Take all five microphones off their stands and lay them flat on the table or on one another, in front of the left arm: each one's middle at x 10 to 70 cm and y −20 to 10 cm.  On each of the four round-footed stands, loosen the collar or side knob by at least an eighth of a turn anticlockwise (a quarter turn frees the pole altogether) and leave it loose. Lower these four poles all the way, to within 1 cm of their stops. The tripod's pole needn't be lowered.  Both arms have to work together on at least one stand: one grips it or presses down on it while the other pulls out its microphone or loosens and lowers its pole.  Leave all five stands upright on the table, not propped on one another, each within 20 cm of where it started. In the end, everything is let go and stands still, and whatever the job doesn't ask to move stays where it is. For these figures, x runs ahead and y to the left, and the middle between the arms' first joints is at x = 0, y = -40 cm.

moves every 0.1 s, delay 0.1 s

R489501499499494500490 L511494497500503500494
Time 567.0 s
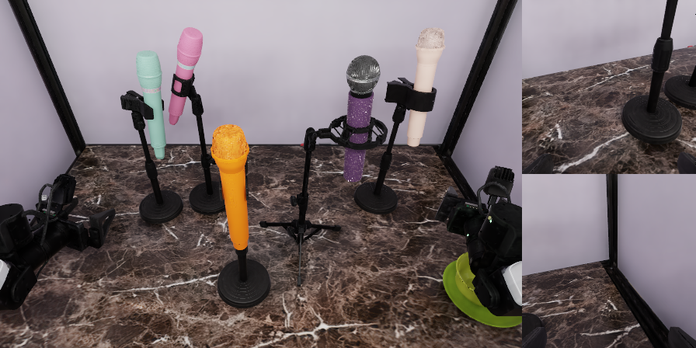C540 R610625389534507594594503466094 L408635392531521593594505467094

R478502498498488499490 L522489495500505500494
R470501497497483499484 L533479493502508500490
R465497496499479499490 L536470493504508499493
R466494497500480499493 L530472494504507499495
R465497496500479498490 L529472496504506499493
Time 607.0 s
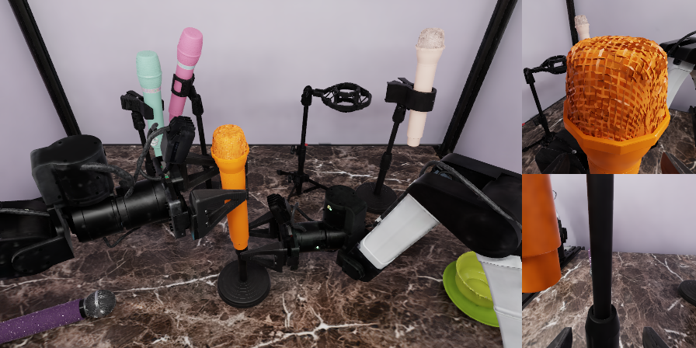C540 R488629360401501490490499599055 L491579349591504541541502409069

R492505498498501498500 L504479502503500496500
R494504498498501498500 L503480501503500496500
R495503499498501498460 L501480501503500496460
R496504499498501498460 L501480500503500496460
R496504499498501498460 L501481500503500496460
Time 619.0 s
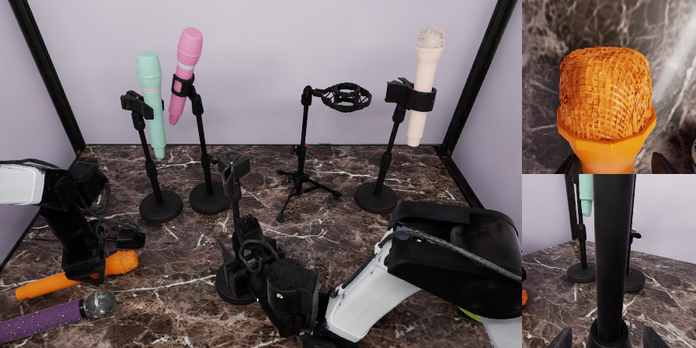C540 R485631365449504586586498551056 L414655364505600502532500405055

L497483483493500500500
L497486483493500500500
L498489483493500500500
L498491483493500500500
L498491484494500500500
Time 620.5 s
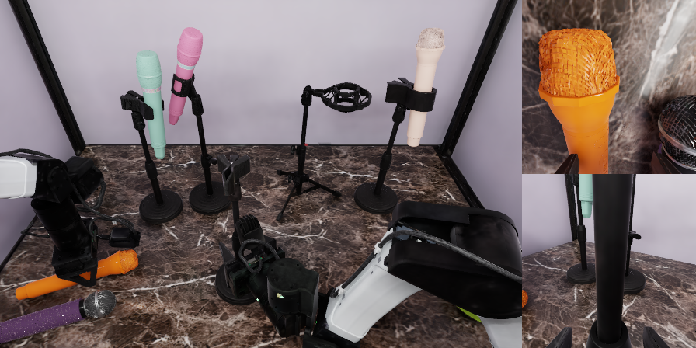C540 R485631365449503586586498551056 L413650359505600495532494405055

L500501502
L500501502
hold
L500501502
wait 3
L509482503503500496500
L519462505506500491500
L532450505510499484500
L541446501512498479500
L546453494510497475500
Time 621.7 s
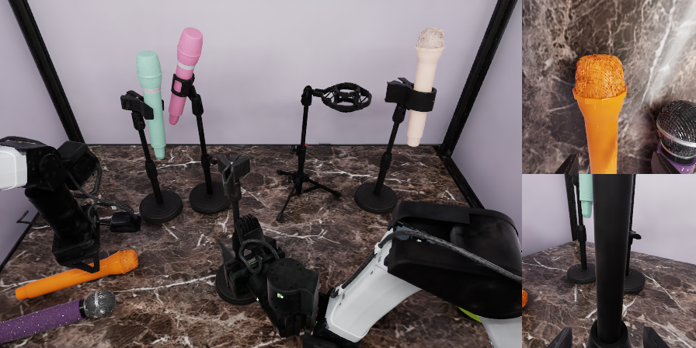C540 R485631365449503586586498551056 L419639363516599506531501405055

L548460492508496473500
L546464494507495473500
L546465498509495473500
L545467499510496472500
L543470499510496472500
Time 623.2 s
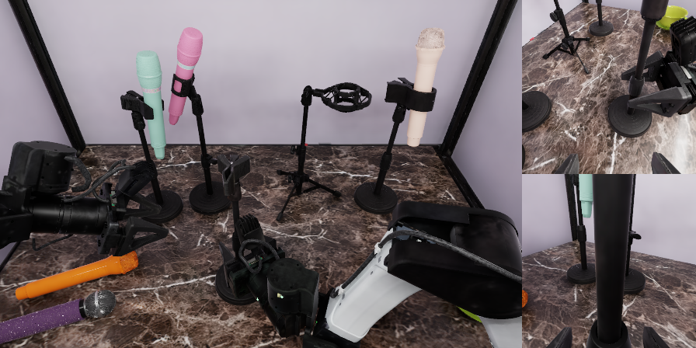C540 R485631365449503586586498551056 L459610358581547535539502408055

L537451503514494468500
L535450503514494468500
L527460503510495474500
L518473504506495481500
L511481503504495486500
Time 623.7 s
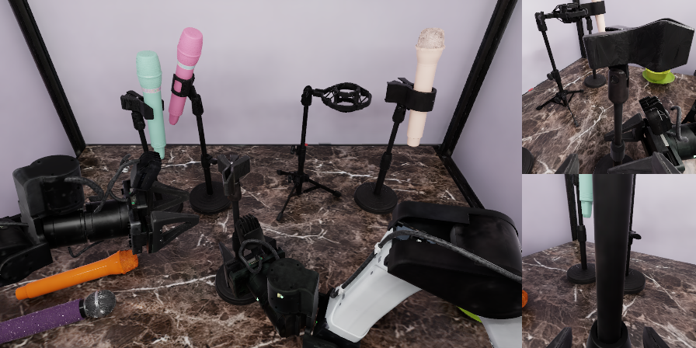C540 R485631365449503586586498551056 L473598356591516539539502408055

L508487501503496489500
L509493499502498492500
L508497499501498493500
L506498499501498494500
L504497499500498494500
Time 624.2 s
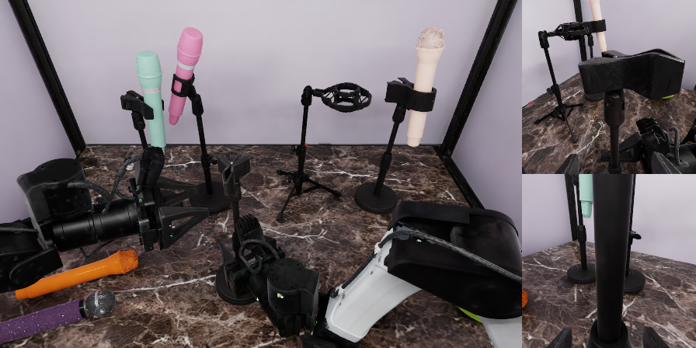C540 R485631365449503586586498551056 L477596356591510539539502408055

L501497500500498495500
L500497501500498495500
L500498501500498495500
L500498501500498496500
L500499500500498496500
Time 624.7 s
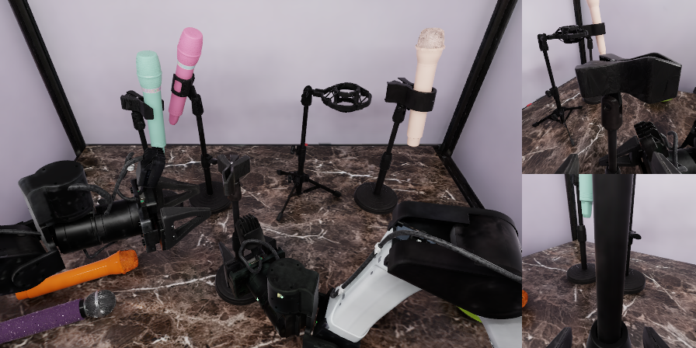C540 R485631365449503586586498551056 L477596356591508540540501408055

L500497500501499497500
L500496500
L500497501
hold
hold
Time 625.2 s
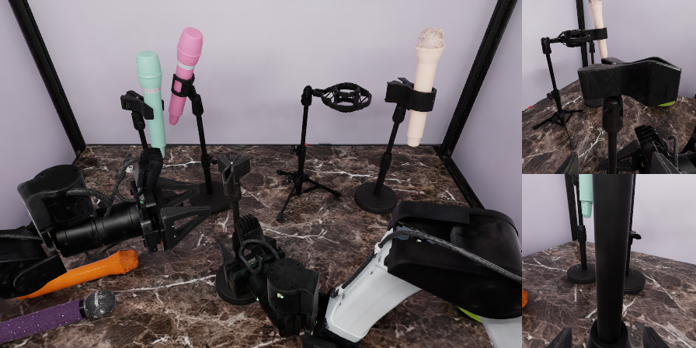C540 R485631365449503586586498551056 L477595356591505541541500409055

hold
hold
L506500504500499500500
L511498507
L521497512
L527491515
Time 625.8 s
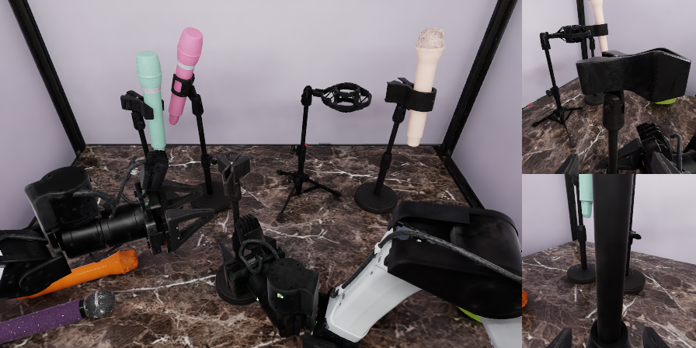C540 R485631365449503586586498551056 L479599357591509541541499409055

L530482516504499496500
L529480515504499495500
L525480512504500496500
R501499500 L521480511504500496500
L515480508504500496500
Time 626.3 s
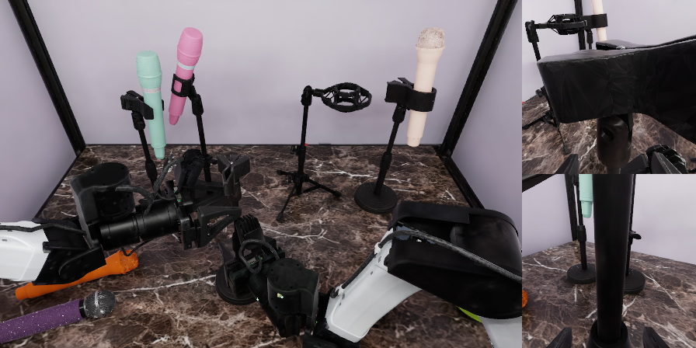C540 R485631365449503586586498551056 L490600361591510541541499409055

R502499500 L511482506503500496500
R502499500 L507483503503500497500
R502498500 L506483502503500497500
R501497501500500500460 L505482502503500497460
R501497501500500501460 L504483502503500497460
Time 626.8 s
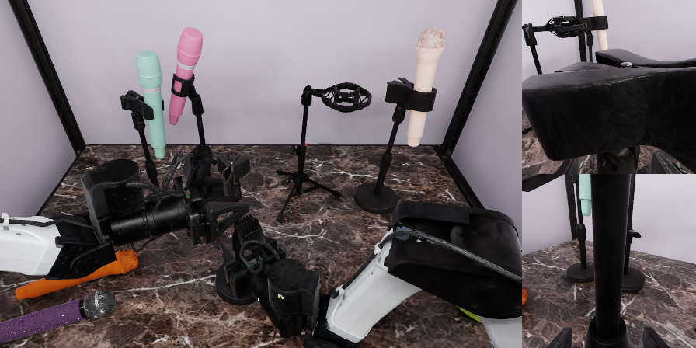C540 R486631365449503586586498551049 L491600362591509541541499409048

R501498501500500500460 L504483502503500497460
R500499500500500500476 L504484502503500497475
R500499500500500500477 L503484502503500497475
R500499500500500500477 L503484502503500497475
R499499500500496500490 L502484501503502497490
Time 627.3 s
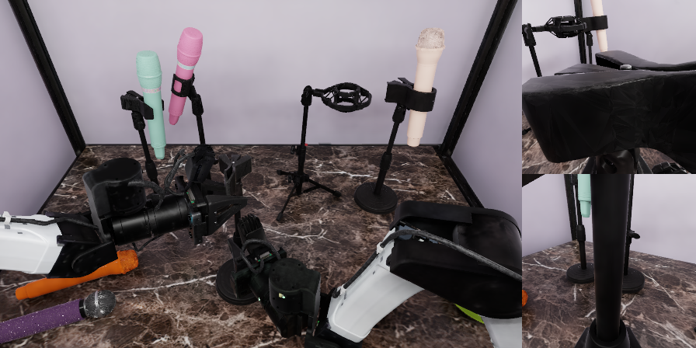C540 R486630365449503586586499551024 L492600363591510541541499409025

R498499500501492499490 L501485500503504496490
R496499498501484499490 L501485498503508496490
R493500495501476499490 L502486495503512496490
R492500494501472499490 L502486492503516496490
R491500493501470500490 L502486490503518496490
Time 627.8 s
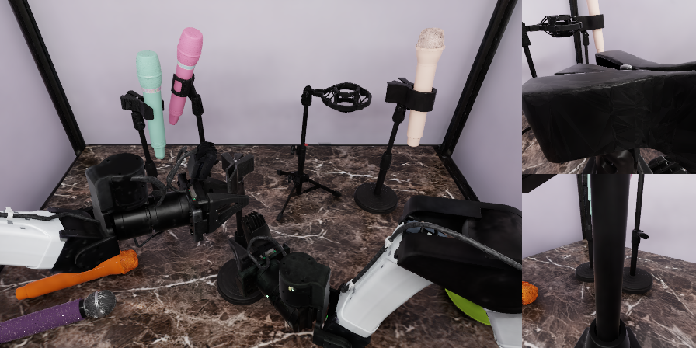C540 R486630365436504577577500564024 L493600363593511536536498407025

R491500491501470500490 L502486488504519496490
R491500491502470500490 L502486487504520496490
R492500490502470500490 L502486486504520496490
R493500489502469500490 L502486485504520496490
R493500487501469500490 L503486484504521496490
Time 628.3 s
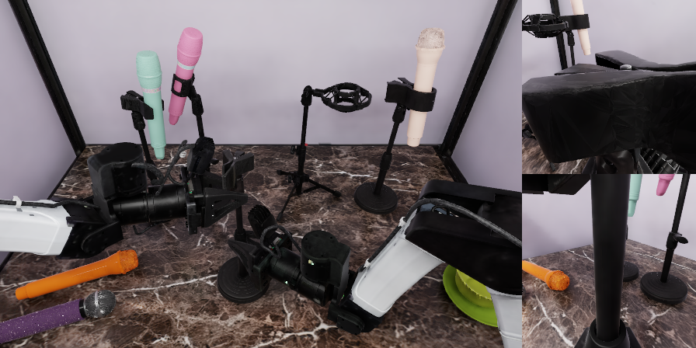C540 R485630365416505554554500584024 L493600364597510523524496403025

R494501486501468501490 L502486483504521496490
R494501486501468501490 L502486483503521496490
R493500486501468501490 L501486482503521495490
R492500487501468501490 L499486484503520496490
R492501487501468501490 L499487484503520496490
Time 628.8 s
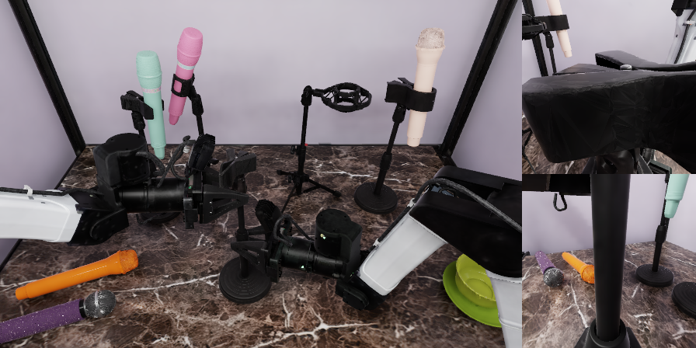C540 R486630363403505525525501597024 L493599363599509508508496400025

R492503485500466501490 L499488484503520496490
R493505483500465501490 L499490484503520496490
R494506484500469500490 L498491486503518497490
R495503485500473501490 L499495488503515498490
R495500489499482502533 L498500488502511499490
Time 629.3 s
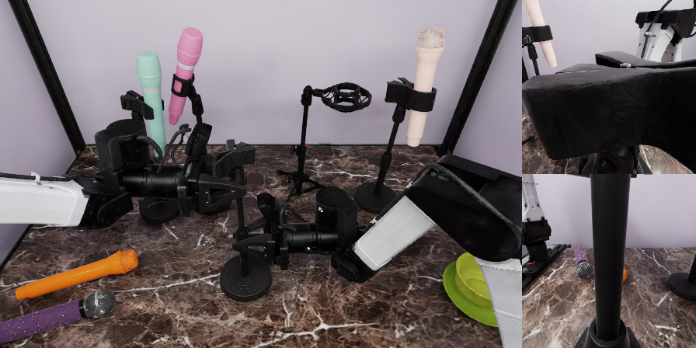C540 R485630363400504497497501600024 L493595364600506496496497400025

R495499491499488502533 L498504489501508500490
R495499493499492502529 L498506490501506500490
R497505495498495500500 L498507493500505501490
R505507497498496500500 L498507494500504501490
R513506498498496500500 L498508494499504501490
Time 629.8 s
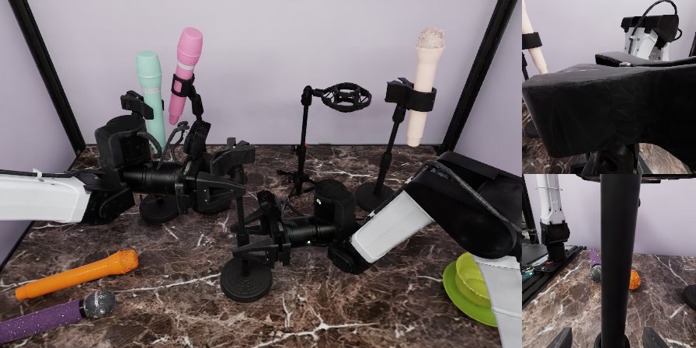C540 R485628361401502486486499599055 L493594362599504490490499401025

R525507501498496500500 L498508495499503501490
R535508502497497499500 L498508496
R537504506497498499500 L498511497500501501490
R532499505 L499514498500500500490
R522497502500498501500 L499523499501500500490
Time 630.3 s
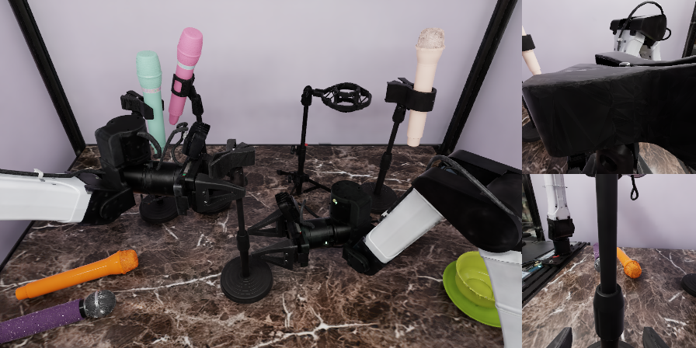C540 R496630363401503485485501599055 L493594361599503486486500401025

R515500500499498500500 L499532500
R509503498 L499539501
R505503498 L499541500
R503503498 L498531500
R503504499 L498529500
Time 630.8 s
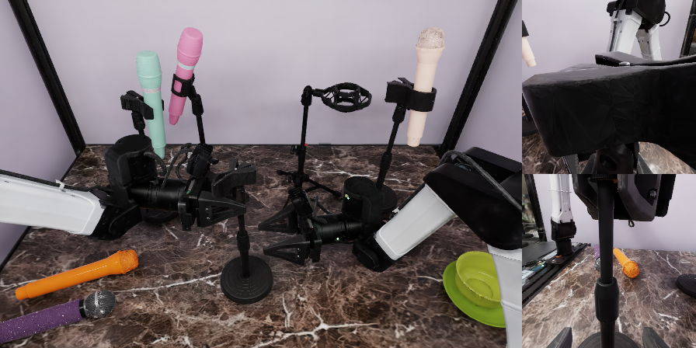C540 R499629363401502485485500599055 L494605361599503485485500401025

R502504499 L497525500
R502504499 L498526499
R502503500 L498520500
R501503500 L498518499
R500503501 L497516499499498501490
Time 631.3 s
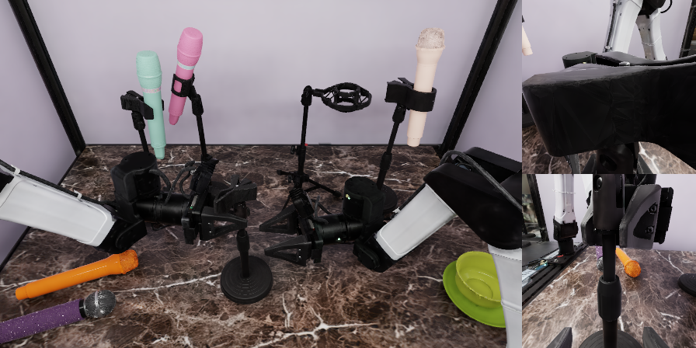C540 R500629362401502484484500599055 L494612361599503485485500401025

R500502500 L497516499
R500502500 L498517500499498501490
R500502500 L498515500499498501490
R500502500 L498515500498498502490
R500502500 L497514500498497502490
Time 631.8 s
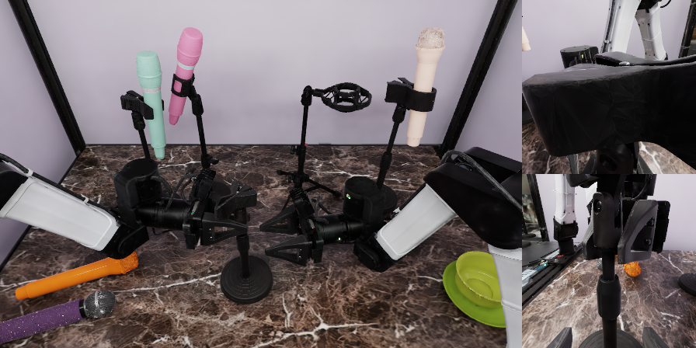C540 R500629362401502484484501599055 L494615360599503485485501401025

R500502500 L497515499498497502490
R500502500 L497514499498497502531
R500502500 L497513500497497503531
R500502500 L497512501497497503529
R500502500 L497513500496497504500
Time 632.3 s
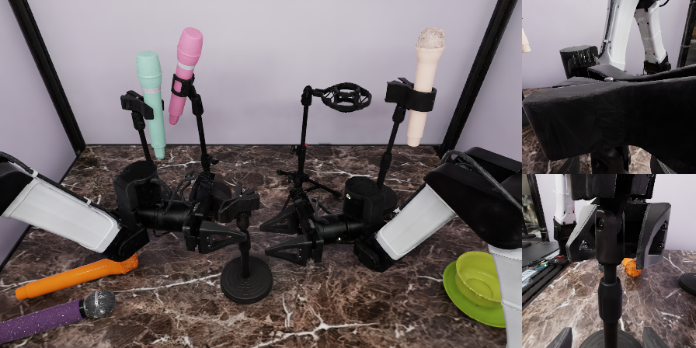C540 R500629362401502484484501599055 L494616360599502485485503401055

R500502500 L497513500495497504500
R500502500 L498513500495497504500
L498512500495498504500
L498510501495498503500
L499507501496498502500
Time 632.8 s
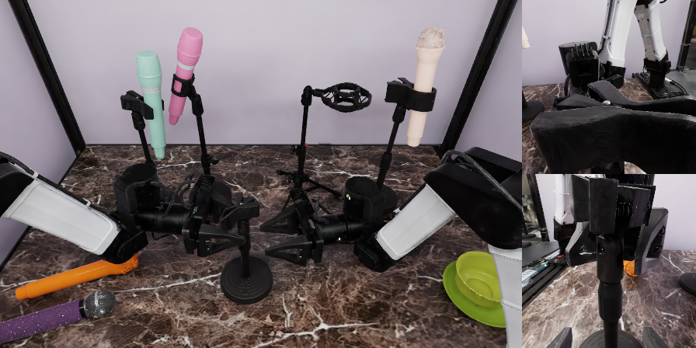C540 R500629362401502484484501599055 L493618360599504485485501401055

L499505501497499502500
L500503500
hold
hold
L501498500
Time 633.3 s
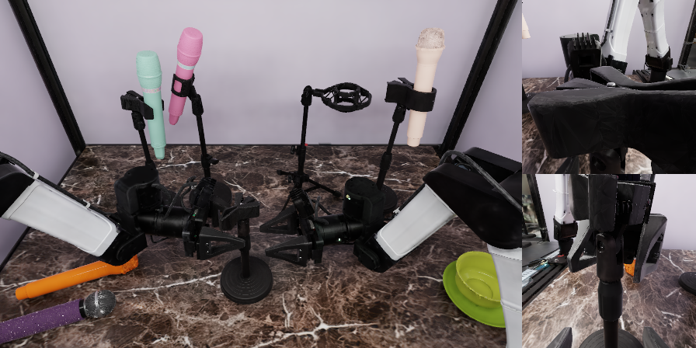C540 R500629362401502484484501599055 L493620360599505486486498401055

L500497500
L500497500
L500497501
L501497500
L501497500
L501497500
L500497501
L500497501
L501498501
L501498501
L501497501
L500497501
L501498501
L501498501
L501498501
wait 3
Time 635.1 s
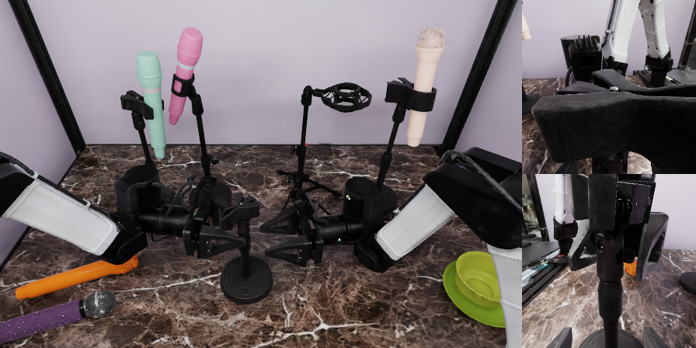C540 R500629362401502484484501599055 L493619360599505486486498401055

hold
R503501496501509501500 L485499500501501499500
R506502492502517501500 L470499500501502499500
R506504483501522500500 L458500505501498500500
R501496481503523501500 L451501508501495500500
R496485482506521503500 L456499506502495499500
R490483485506520503500 L459503509502492500500
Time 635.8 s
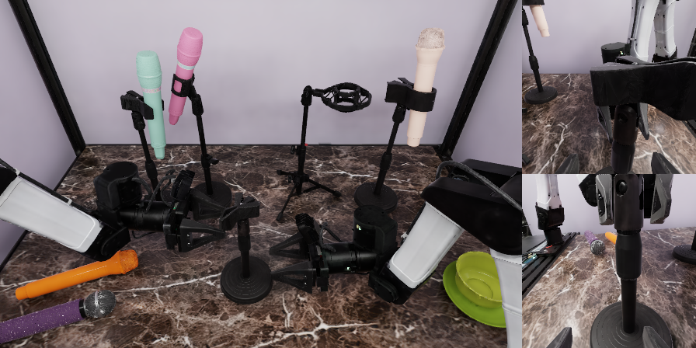C540 R503638354400509500501507600055 L482619366600505493493497400055

R486486487505519503500 L460507512501488501500
R484486489504517503500 L464507512501487501500
R479487489504516503500 L464506515502485501500
R476486490504515503500 L463506518503482501500
R478486494504513503500 L467507516502483501500
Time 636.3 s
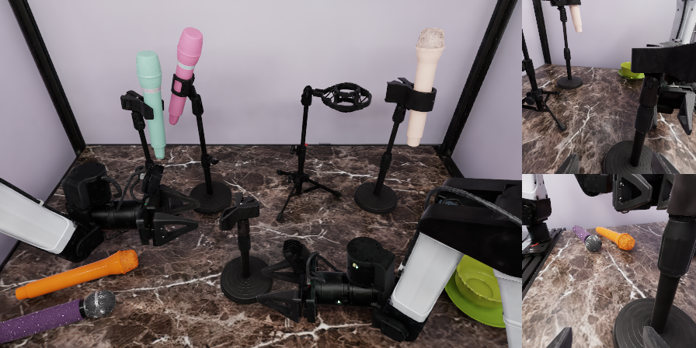C540 R497641345402513516516505599055 L468621373599506508508495400055

R475487494503513503500 L465507518502481502500
R472488496503513503500 L464506520502479502500
R475488499502512503500 L469505516502482502500
R472494495501511502500 L467506518502480502500
R471499497500513501500 L467507520501478503500
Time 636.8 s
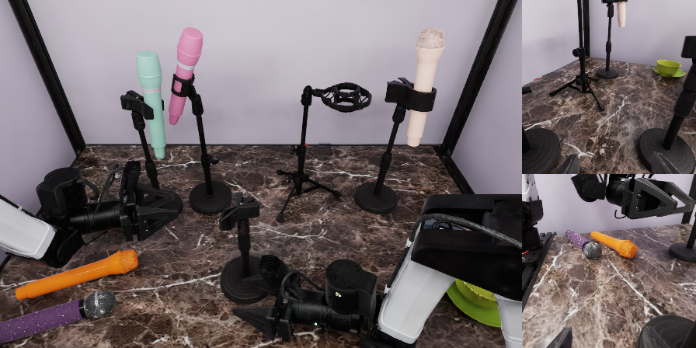C540 R488639339404512526526502597055 L456623381595509531532494405055

R476498499500511501500 L473506515502482503500
R474497496500510501500 L471506518501479503500
R474496497500511501500 L469507521501477503500
R468497496500513501500 L465509525500474504500
R465499492500513501500 L462507528500471504500
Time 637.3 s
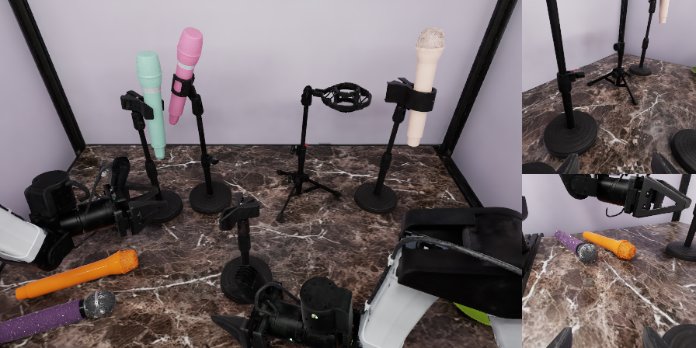C540 R479641337407513536536501593055 L447625390584512553553495416055

R467499491500513501500 L463506528500471504500
R471500495500514500500 L464506526499471504500
R480498500500512501500 L471505518499478503500
R482497500499511501500 L473505516498478502500
R483497500499510501500 L476504515499479502500
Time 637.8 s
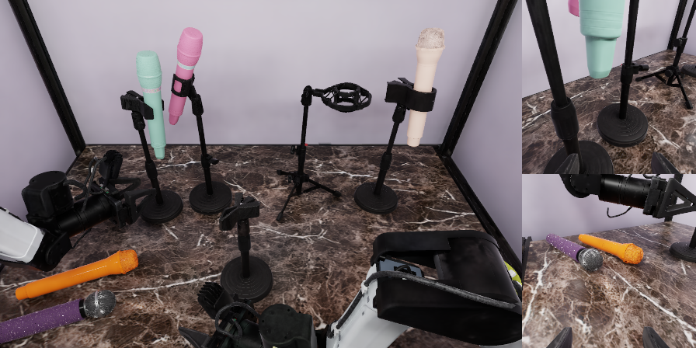C540 R467642332412513546546499589055 L436627400564515575576498435055

R482496498499510501500 L477503514499480502500
R482494495500507502500 L483502510500484502500
R485494494500506502500 L490502506500489501500
R487494495500504502500 L495500504500493501500
R488493495499504502500 L497500503500495500500
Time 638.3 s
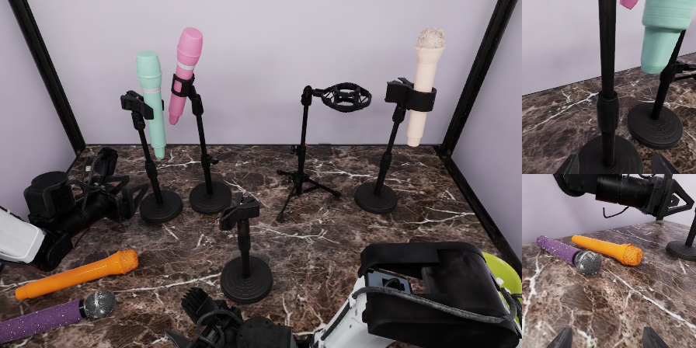C540 R462643331416513553553499585055 L430628405547518586588499452055

R488492494499503503500 L498500502500496500500
R487492494500503503500 L499499503501496500500
R487492493500502503500 L500499503501496500500
R490493495 L500498502
R492492496 L500498502
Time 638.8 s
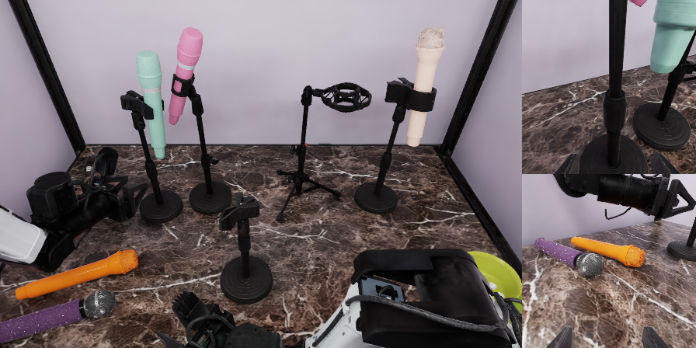C540 R459643330417513554555499584055 L429628405544519588590499456055

R494491497 L500498502
R494492497 L500498501
R494492497
R494491497
R495492497
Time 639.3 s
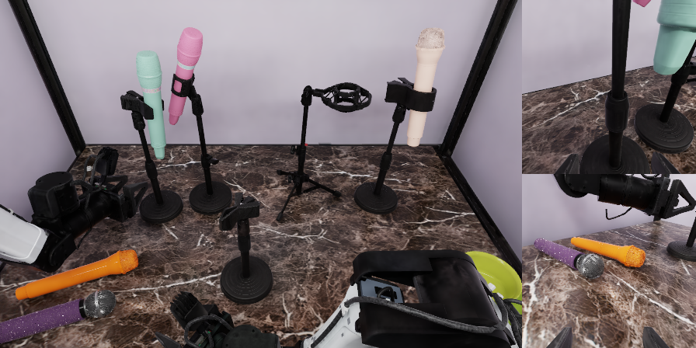C540 R459643330417512555555500583055 L429628406542519589590499457055

R497495498
R499498499
hold
hold
hold
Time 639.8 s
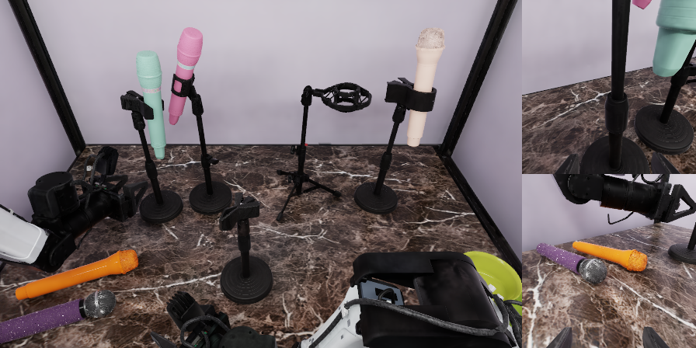C540 R458641330417511555556501583055 L429628406542518589590500457055

hold
hold
L500502500
hold
hold
hold
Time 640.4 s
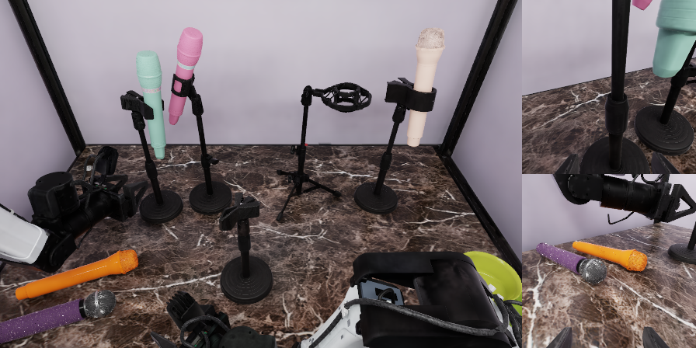C540 R458641330417511555556501583055 L429628406542518589590500457055

hold
L503501506
L506502511
L510504520
L512504524
L512504526
L511503525
L509502521
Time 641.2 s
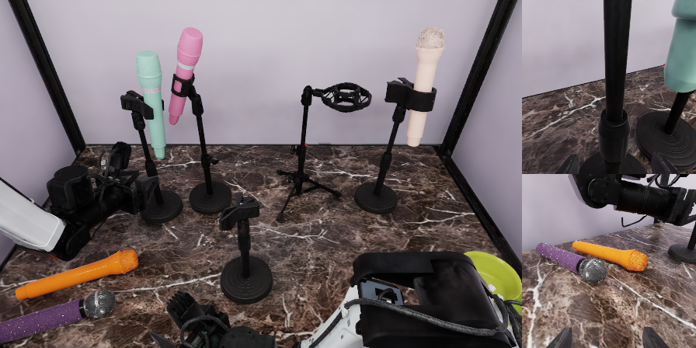C540 R458641330417511555556501583055 L434630413543518588590500456055

L507501518
L504501512
L502501508
L500503504
L500503502
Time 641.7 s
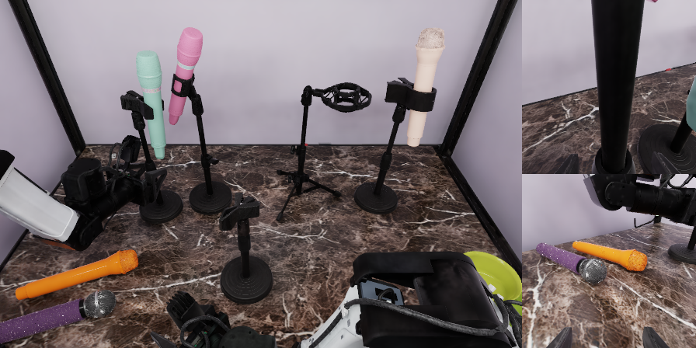C540 R458641330417511555556501583055 L437630419543516589590500456055

L500504502498500501460
L499504501498500501460
L499504501498500501460
L499504501498500501476
L500504501498500501476
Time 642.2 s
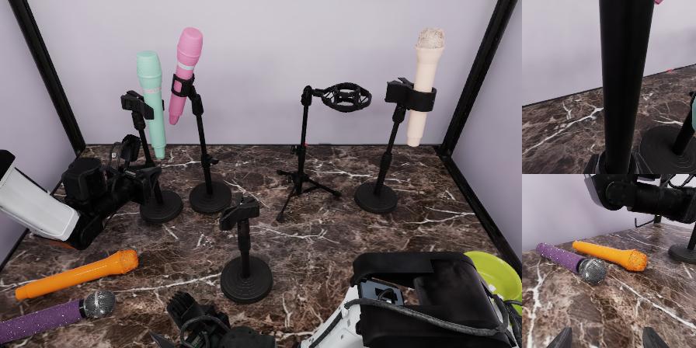C540 R458641330417511555556501583055 L437630420543516589590500457024

L499504501498500501476
L500491502502500500490
L500478503506500499490
L501461502510499498490
L500445502515499496490
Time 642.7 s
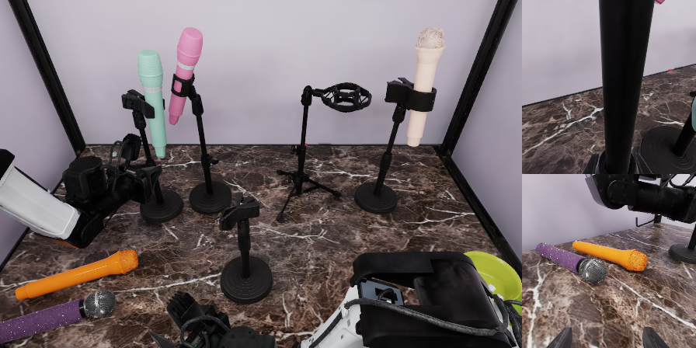C540 R458641330417511555556501583055 L437630420543517589590500457024

L498441495516497495490
L497436488518495495490
L497437476518492494490
L497437465519490493490
L501439459518488491490
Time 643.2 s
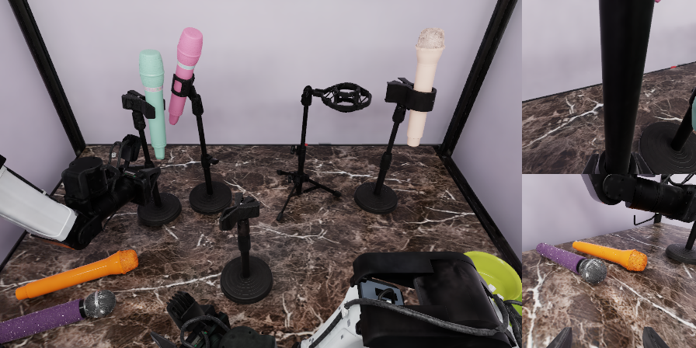C540 R458641330417511555556501583055 L437629415538520590592501461024

L503441457518486489490
L509444460518484488490
L512445463517483487490
L506445477517485487490
L509448483516485486490
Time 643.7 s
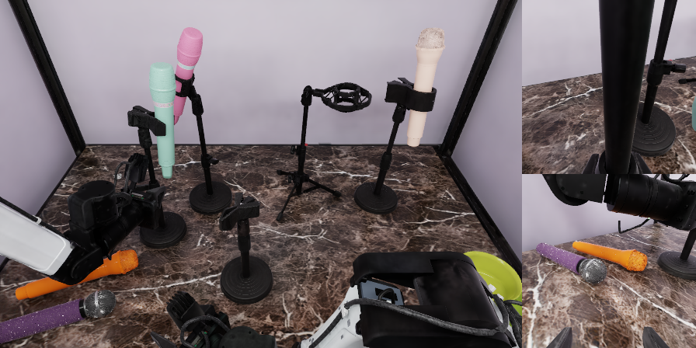C540 R458641330417511555556501583055 L444629399530521593595503469024

L513450486515485485490
L509450489515485486490
L521452491514488485490
L526452497514489485490
L519453503513490485490
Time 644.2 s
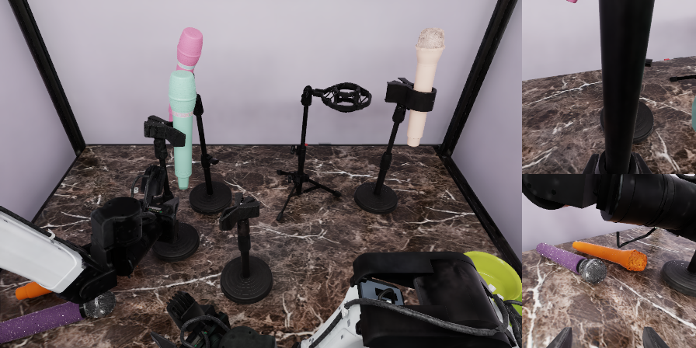C540 R458641330417511555556501583055 L454628391521521596597504478024

L518455504513491484490
L516457504512493484490
L513461505512493485490
L510463506512495485490
L506472504510496487490
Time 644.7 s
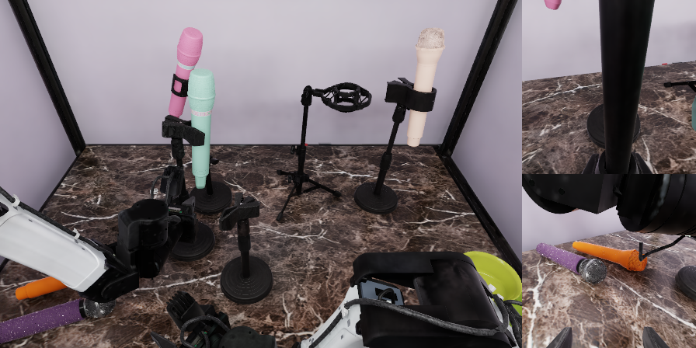C540 R458641330417511555556501583055 L461628391518520596598504481024

L502479504509496489490
L499490503506497493490
L498501501503498497490
L498502499501499499532
L497504498500499500532
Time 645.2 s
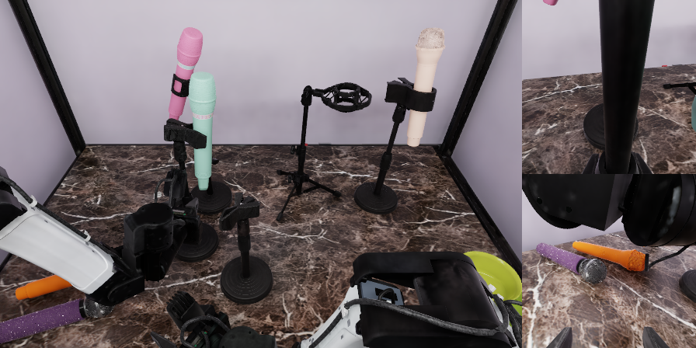C540 R458641330417511555556501583055 L462629391517517597598502482025

L496503498500498501530
L495504498
L493502485499497501500
L490500472499497502500
L490492461500499503500
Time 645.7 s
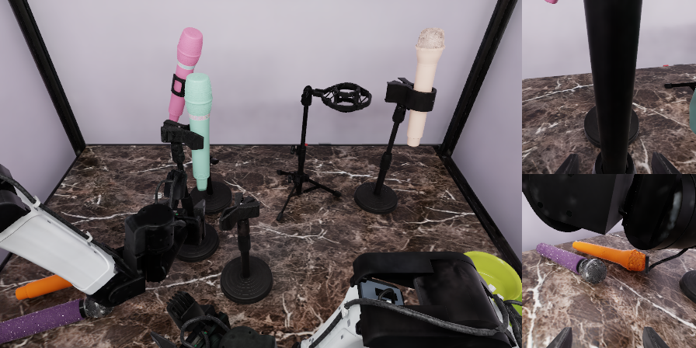C540 R458641330417511555556501583055 L462631389517518597598503482056

L486483457501500504500
L487468467503501503500
L488463475504501504500
L490465482503502506500
L491469484502502509500
